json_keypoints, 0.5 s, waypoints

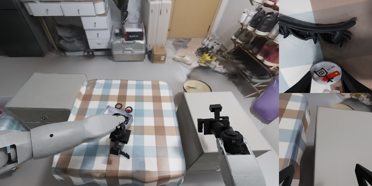R 537 -294 186, 81 -8 -58, 1 -99 15, 89. L 493 151 12, 0 -1 -100, 18 98 0, 43. Base. Camera 157 57 783, 68 0 -73, 1 -100 2
{"right": {"points": [439.8, -284.0, 256.0, 536.4, -239.4, 178.0, 537.9, -347.6, 194.8]}, "left": {"points": [492.1, 152.0, 132.0, 498.3, 182.1, 11.8, 486.8, 120.5, 12.1]}, "base": [0.0, 0.0, 0.000]}

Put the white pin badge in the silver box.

{"right": {"points": [439.7, -284.0, 255.9, 536.4, -239.5, 178.0, 537.9, -347.5, 194.9]}, "left": {"points": [480.5, 145.3, 142.6, 479.6, 154.5, 22.6, 475.8, 134.9, 22.8]}, "base": [-0.1, 0.0, -0.001]}
